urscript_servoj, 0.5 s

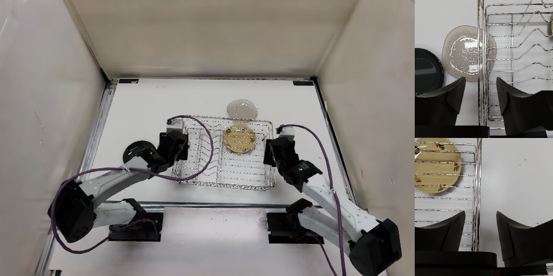R joints 29 49 30 -25 25 21, 243 -243 114, 78 -7 -62, -7 -100 2, 52. L joints -41 67 40 -19 -27 -24, 268 154 116, 76 -6 -65, -10 -99 -2, 55. Camera -172 21 943, 51 1 -86, 0 -100 -1
servoj([0.5010, 0.8550, 0.5191, -0.4282, 0.4442, 0.3678]) # right
rq_move(99) # right
servoj([-0.7092, 1.1751, 0.6998, -0.3321, -0.4748, -0.4170]) # left
rq_move(89) # left

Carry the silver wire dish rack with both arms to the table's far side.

servoj([0.4742, 0.8997, 0.4897, -0.3116, 0.4310, 0.3491]) # right
rq_move(149) # right
servoj([-0.6735, 1.2292, 0.6622, -0.1698, -0.4714, -0.3924]) # left
rq_move(147) # left
